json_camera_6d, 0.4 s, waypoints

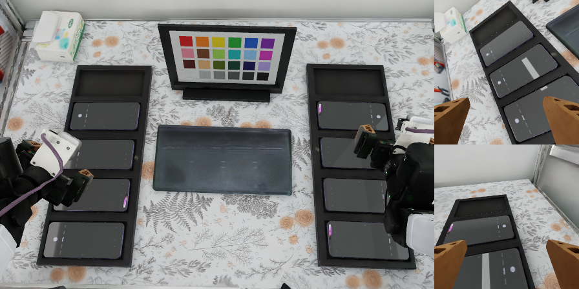R 374 -21 841, 20 -65 73, 98 19 -10, 98. L -314 36 805, 11 -32 94, 85 52 7, 89. Camera 863, -2 -42 -91
{"right": {"position": [0.374, -0.021, 0.841], "rotation": [0.074, -0.737, -0.672, 0.977, 0.189, -0.100], "gripper": 0.098}, "left": {"position": [-0.314, 0.036, 0.805], "rotation": [0.510, -0.794, -0.332, 0.853, 0.517, 0.075], "gripper": 0.089}}

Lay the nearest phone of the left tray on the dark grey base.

{"right": {"position": [0.374, -0.021, 0.841], "rotation": [0.074, -0.737, -0.672, 0.977, 0.189, -0.100], "gripper": 0.098}, "left": {"position": [-0.301, 0.078, 0.779], "rotation": [0.780, -0.598, -0.187, 0.598, 0.799, -0.062], "gripper": 0.088}}
